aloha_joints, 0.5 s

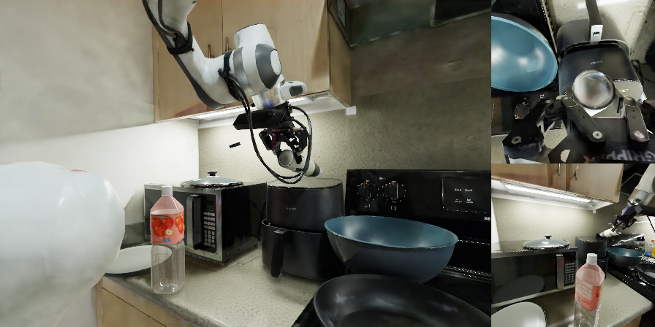R joints 34 -17 -37 -128 -20 146 23, 606 -55 327, 54 -7 -84, 21 98 6, 55. Camera -39 -291 316, 86 51 0, 51 -86 -1
[0.587, -0.298, -0.639, -2.234, -0.353, 2.554, 0.409, 0.62]

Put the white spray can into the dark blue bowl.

[0.546, -0.267, -0.737, -2.206, -0.359, 2.555, 0.309, 0.17]
